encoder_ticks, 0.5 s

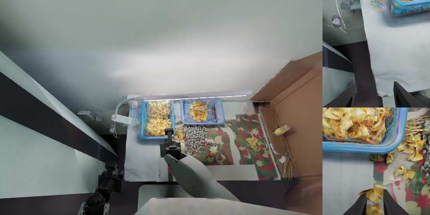R joints 9 -12 42 94 -50 -39 -50, 362 22 111, 40 5 -92, 9 -100 -1, 21. L joints -50 10 5 -113 3 23 10, 230 275 152, 63 -11 -77, -16 -99 0, 49. Torso joints -45. Base. Head 0 63. Camera 160 61 979, 45 0 -89, 1 -100 0
2147,1910,2525,3112,1483,1600,1473,21,1482,2162,2101,761,2080,2313,2157,49,-45,0,0,2048,2048,2766

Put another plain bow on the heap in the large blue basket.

2115,1903,2551,3095,1488,1587,1511,15,1482,2162,2101,761,2080,2313,2157,49,-45,0,0,2048,2048,2766
